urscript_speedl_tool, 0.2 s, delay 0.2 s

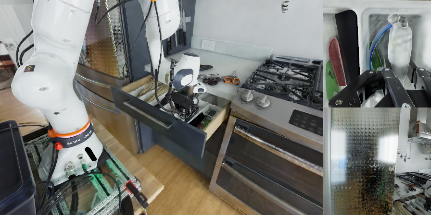R 111 552 678, -3 100 0, -75 -2 66, 27. Camera 426, -1 58 81, 100 2 0

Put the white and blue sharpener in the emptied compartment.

speedl(in_tool([0.000, 0.000, 0.000, 0.00, -0.01, 0.00]), a=5)
rq_move(254)
